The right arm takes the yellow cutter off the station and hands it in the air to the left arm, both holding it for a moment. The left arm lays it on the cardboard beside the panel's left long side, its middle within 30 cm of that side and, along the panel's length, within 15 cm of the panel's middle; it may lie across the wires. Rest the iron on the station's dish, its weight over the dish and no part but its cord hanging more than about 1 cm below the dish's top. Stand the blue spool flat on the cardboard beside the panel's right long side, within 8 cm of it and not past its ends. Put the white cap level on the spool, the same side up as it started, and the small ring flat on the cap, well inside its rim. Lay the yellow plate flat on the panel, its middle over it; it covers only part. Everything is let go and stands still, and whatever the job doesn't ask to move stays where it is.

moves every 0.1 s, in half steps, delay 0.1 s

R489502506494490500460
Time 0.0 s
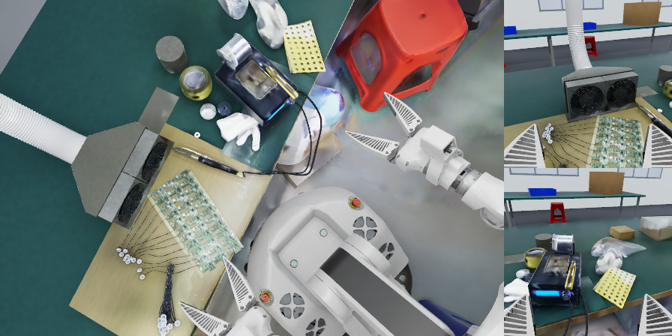C579 R565711325435537566571498571119e663661198 L472711230434539564570501572118e588654116

R479504513489480500460
R458504525482466499460
R441504531477454500461
R418500545472450494469
R407506559469448489492
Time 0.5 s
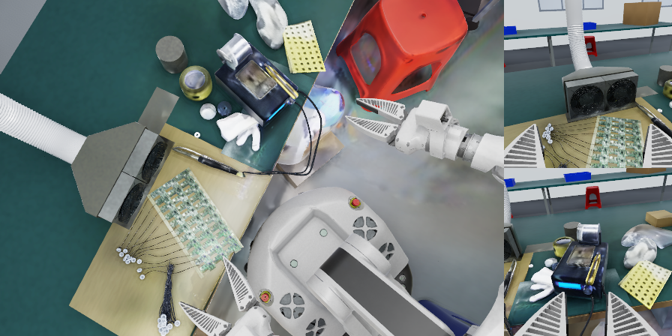C579 R559714328423546544553508584044e664681216 L472711230434539564570501572118e588654116

R390504576472466469500e422554889
R385500600477488452500e420444899
R399508589486512438500e424376852
R414518597487532425500e419312841
R436524606489550415500e412256834
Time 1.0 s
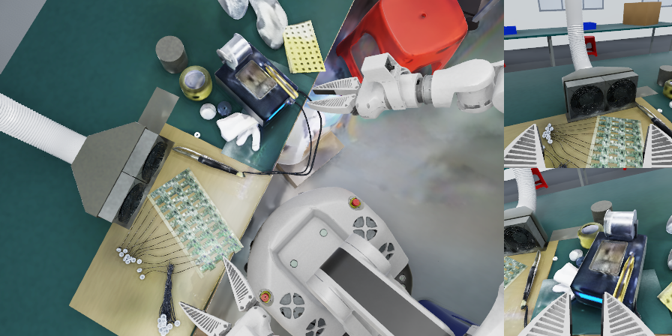C579 R532716335422561513534524591035e652693282 L472711230434539564570501572118e588654116

R479532637490572402500e405154832
R541546660495576404500e426172771
R604572709499596397500e423142735
R645592756502614391500e411124699
R671600768503614401500e435166653
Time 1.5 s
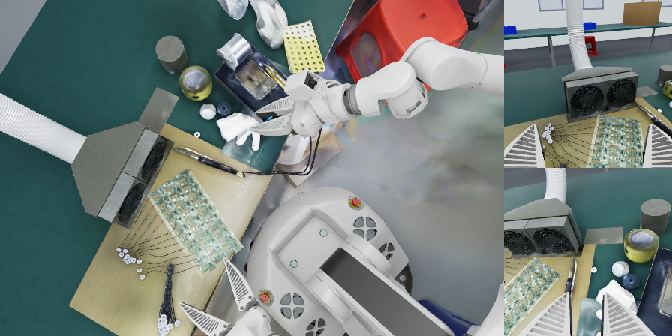C579 R501713319430571504527523593035e636674315 L472711230434539564570501572118e588654116

R682602768506610412500e453206614
R686586763507602425500e470244586
R679564751509594435500e483284562
R665540731510584448500e493322544
R638516701513570462500e501360527
